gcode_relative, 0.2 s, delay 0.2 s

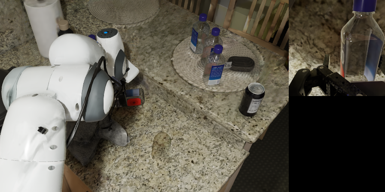R 694 242 46, 10 -6 -99, 81 59 4, 82. Camera 4 -232 985, 59 32 -74, 48 -88 0

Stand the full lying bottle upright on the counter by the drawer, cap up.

G91 G1 X0.5 Y0.1 Z-6.1 A0.0 B0.0 C0.0 S82.0
